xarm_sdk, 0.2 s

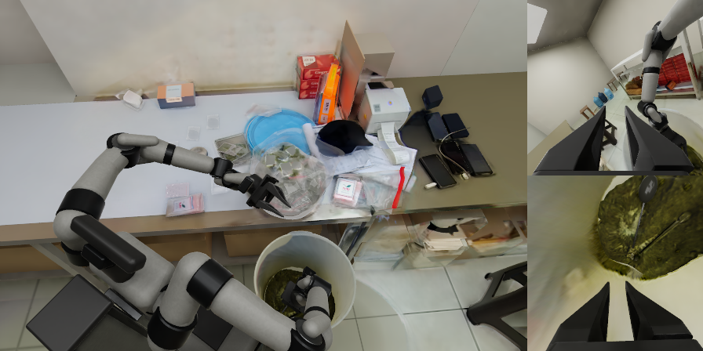R 247 -307 -53, -7 36 -93, 6 -93 -37, 24. L 340 -213 362, -25 -97 8, -82 17 -55, 29. Camera -61 -409 1140, 49 32 -81, 54 -84 0
right.set_servo_cartesian([246.8, -307.3, -52.6, -158.5, 2.3, 4.4])
right.set_gripper_position(230)
left.set_servo_cartesian([340.4, -213.5, 362.2, -81.7, -56.4, 158.5])
left.set_gripper_position(274)

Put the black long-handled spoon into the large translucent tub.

right.set_servo_cartesian([247.4, -320.7, 4.3, -156.5, -0.7, 8.4])
right.set_gripper_position(233)
left.set_servo_cartesian([340.4, -213.4, 362.0, -81.7, -56.4, 158.5])
left.set_gripper_position(280)
